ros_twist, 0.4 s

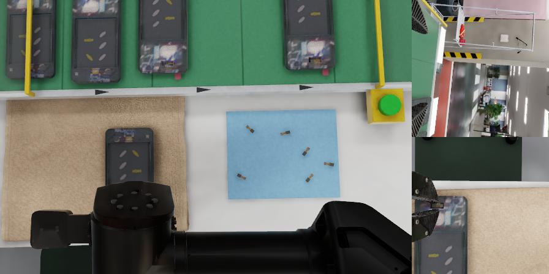R 296 -56 38, 0 17 -98, 100 0 0, 11. L 497 362 165, 100 9 -4, 9 -99 8, 95. Camera 341 -201 840, 12 2 -99, -2 -100 -3

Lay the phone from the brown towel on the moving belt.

right_twist: {linear: {x: 0.001, y: 0.000, z: 0.007}, angular: {x: 0.02, y: 0.00, z: -0.02}}
right_gripper: {position: 0.011}
left_twist: {linear: {x: 0.000, y: 0.000, z: 0.000}, angular: {x: 0.00, y: 0.00, z: 0.00}}
left_gripper: {position: 0.095}
